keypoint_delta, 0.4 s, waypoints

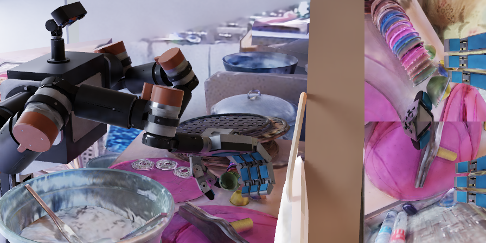R 111 651 1384, 8 93 -36, -98 1 -21, 74, tips -100 -54 143, -123 -146 145, -94 -160 142, -66 -176 139. L 150 770 1733, 44 90 2, 87 -42 -25, 41, tips -100 61 139, -105 124 139, -71 128 132, -43 140 126. Camera 825, 0 32 95, 100 0 0

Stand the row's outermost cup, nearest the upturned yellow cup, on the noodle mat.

R500500501505498499496499496t500500500i501501500m501501500r501501500 L493468513489504471499500478t500499500m500500500
